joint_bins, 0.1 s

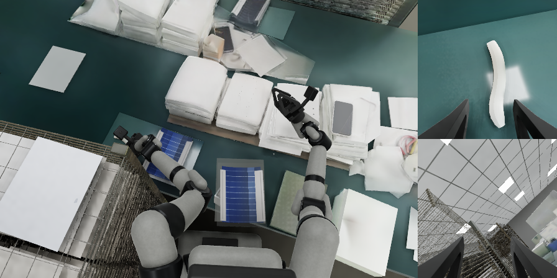R joints -16 9 12 -67 56 40 -86, 575 -152 325, 31 67 67, 77 23 -59, 46. L joints -19 -30 69 -76 -29 24 10, 474 424 27, 35 60 -71, 86 -51 -1, 45. Camera 25 52 1212, 38 2 -92, 5 -100 0

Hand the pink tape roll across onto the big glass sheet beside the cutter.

128 128 128 128 128 128 128 135 123 124 136 126 120 128 124 129
